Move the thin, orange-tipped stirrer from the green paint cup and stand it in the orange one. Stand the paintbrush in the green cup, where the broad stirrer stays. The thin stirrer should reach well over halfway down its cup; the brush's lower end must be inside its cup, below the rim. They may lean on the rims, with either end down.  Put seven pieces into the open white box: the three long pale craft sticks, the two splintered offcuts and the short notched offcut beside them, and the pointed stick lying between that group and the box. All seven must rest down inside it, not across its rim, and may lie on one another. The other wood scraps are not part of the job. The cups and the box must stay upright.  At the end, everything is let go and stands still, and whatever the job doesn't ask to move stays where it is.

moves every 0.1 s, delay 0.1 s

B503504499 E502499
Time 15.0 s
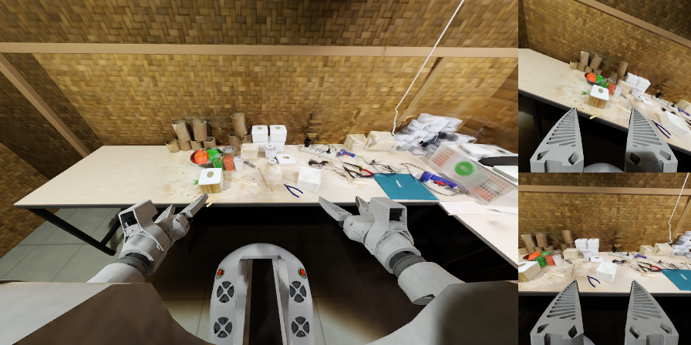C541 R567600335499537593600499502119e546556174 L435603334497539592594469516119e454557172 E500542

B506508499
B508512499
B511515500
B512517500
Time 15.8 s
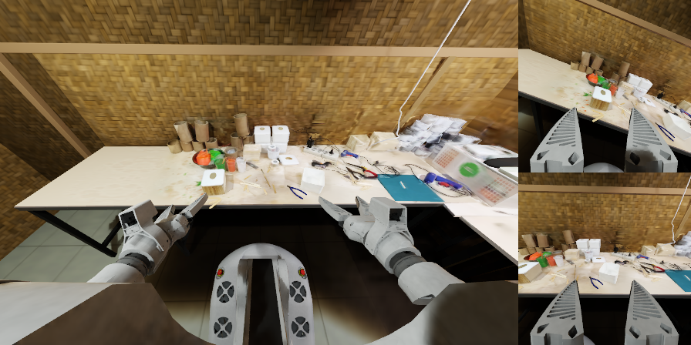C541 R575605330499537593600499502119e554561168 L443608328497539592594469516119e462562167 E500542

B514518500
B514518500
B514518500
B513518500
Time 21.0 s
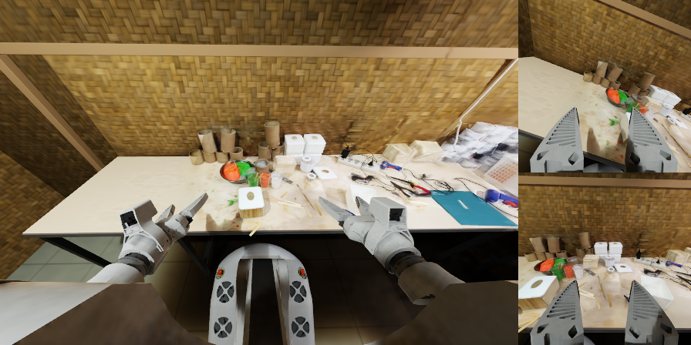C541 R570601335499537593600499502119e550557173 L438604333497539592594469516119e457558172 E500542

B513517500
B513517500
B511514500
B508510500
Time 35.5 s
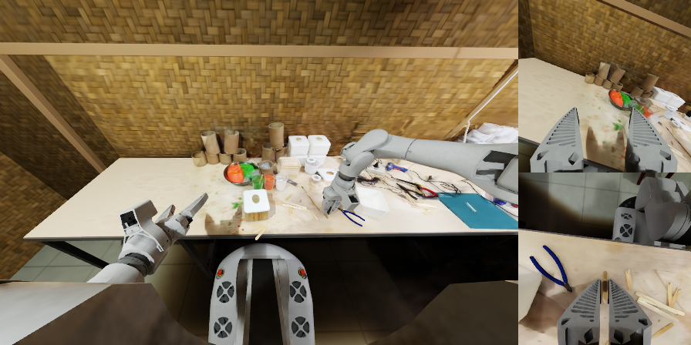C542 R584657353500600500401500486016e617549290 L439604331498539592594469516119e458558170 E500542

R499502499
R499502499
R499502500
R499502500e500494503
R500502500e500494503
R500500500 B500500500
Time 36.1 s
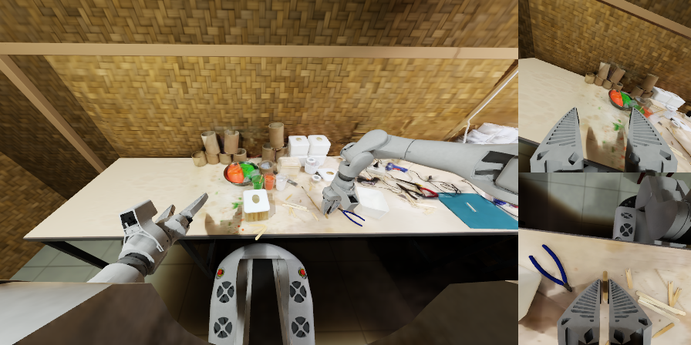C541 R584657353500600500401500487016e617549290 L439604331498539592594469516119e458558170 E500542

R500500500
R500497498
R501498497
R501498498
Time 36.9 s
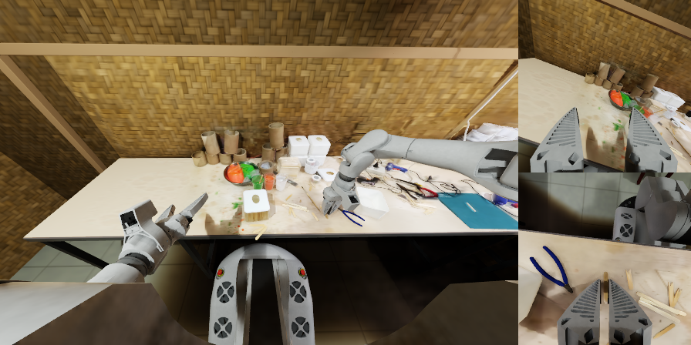C541 R585657353500600499401500487016e618547290 L439604331498539592594469516119e458558170 E500542

R498501498
R498502499
R499502499
hold
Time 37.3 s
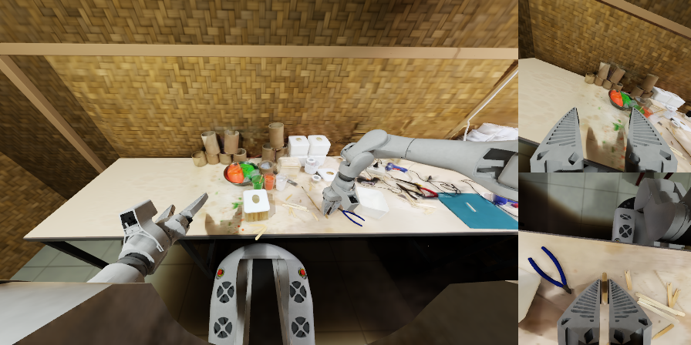C541 R584657353500600499401500487016e618547290 L439604331498539592594469516119e458558170 E500542

Re501495502
Re501495502
R501499504
R500500503
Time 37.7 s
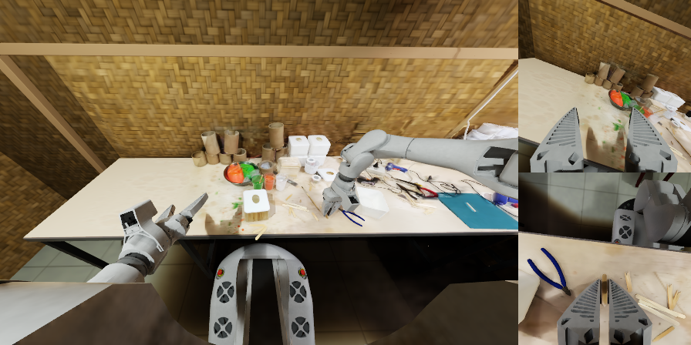C541 R584657352500600498401499487016e618546291 L439604331498539592594469516119e458558170 E500542

hold
hold
hold
hold
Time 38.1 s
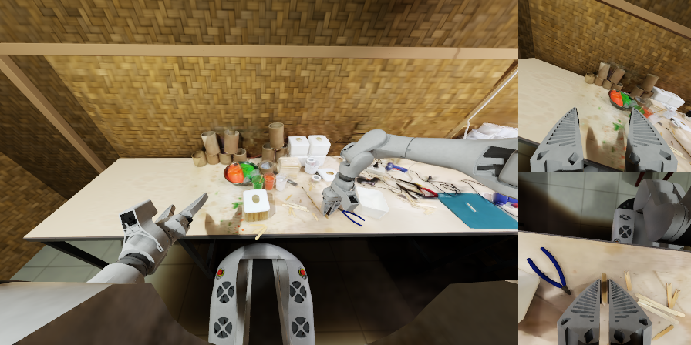C541 R584657352499600498401499487016e618546291 L439604331498539592594469516119e458558170 E500542

hold
hold
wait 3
R500501500500500499493
R500501500500500499493
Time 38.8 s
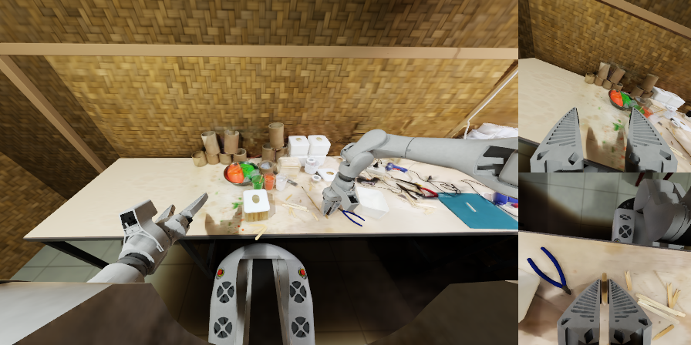C541 R584658352500600499401500487013e618546291 L439604331498539592594469516119e458558170 E500542

hold
hold
hold
hold
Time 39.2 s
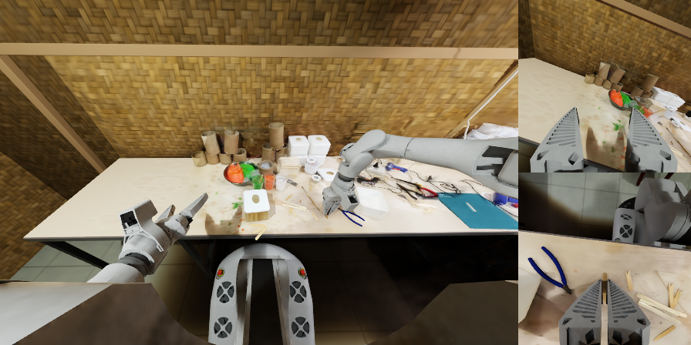C541 R584658352500600499401500487009e618546291 L439604331498539592594469516119e458558170 E500542

hold
hold
R500494500
R500488500
R505481501
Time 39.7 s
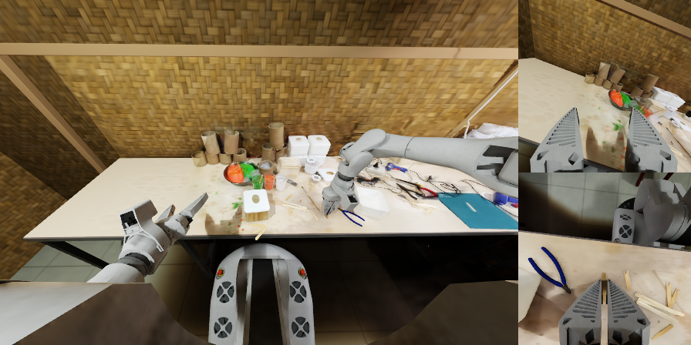C541 R583655353500600499401500487009e618545291 L439604331498539592594469516119e458558170 E500542

R509476500
R517476502
R523477503
R517486503
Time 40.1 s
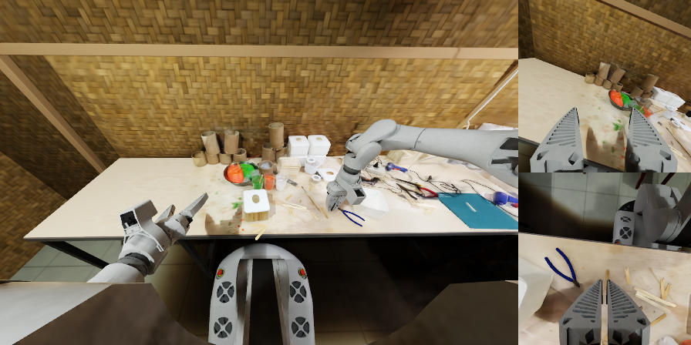C541 R587648353500600498401500487009e619542290 L439604331498539592594469516119e458558170 E500542

R508494503
R503499501
R503499501
R503499501
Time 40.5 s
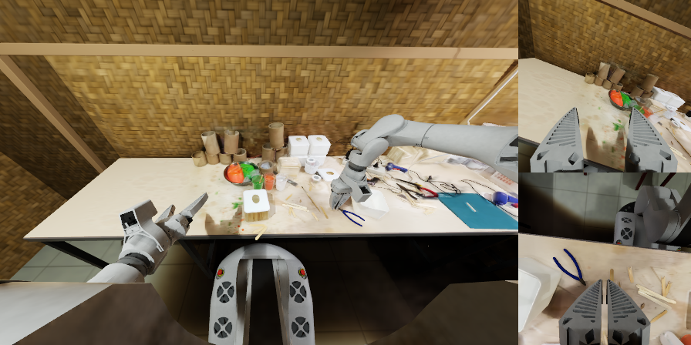C541 R590645353500600498401500487009e620540290 L439604331498539592594469516119e458558170 E500542

R502499501
hold
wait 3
R497505500
R494510500
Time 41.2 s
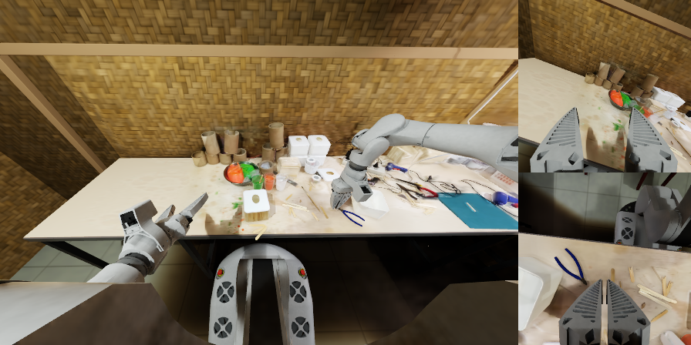C541 R591645353501600498401500487009e620541290 L439604331498539592594469516119e458558170 E500542

R487518500501500501508
R483524499501500501508
R485520498500500500505
R489514498
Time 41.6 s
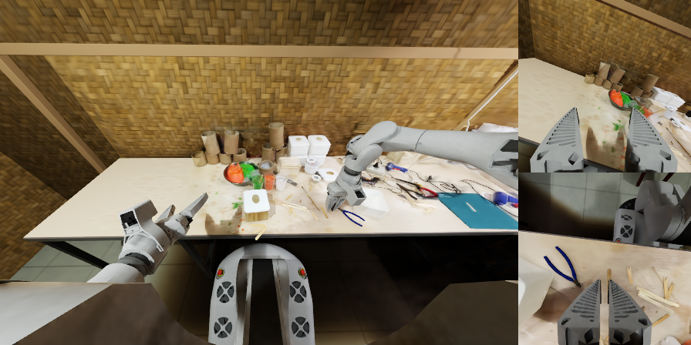C541 R587651354500600500401500487016e620543290 L439604331498539592594469516119e458558170 E500542

R495509498
R498506498
R499504499
R499503499
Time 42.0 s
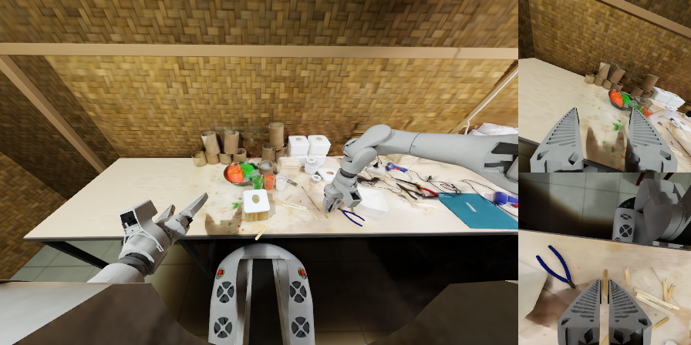C541 R585653353500600500401500487016e619544291 L439604331498539592594469516119e458558170 E500542

R500503498
R500503498
R500502499
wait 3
R499503499
R498505499
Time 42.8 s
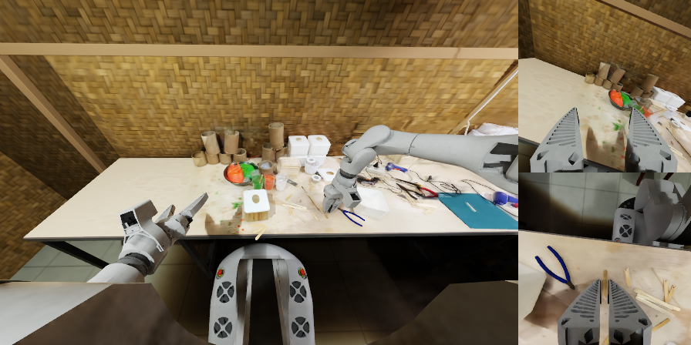C541 R584654353500600499401500487016e618544291 L439604331498539592594469516119e458558170 E500542

R499506499
R499506500
R500506500
R500506501
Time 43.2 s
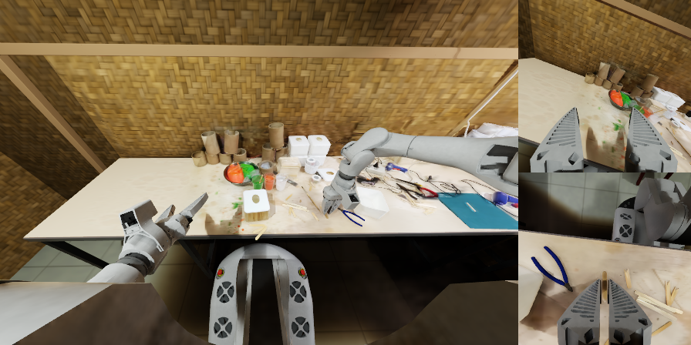C541 R584656353500600499401500487016e618545291 L439604331498539592594469516119e458558170 E500542

R500504501
R500503500
hold
R500502501
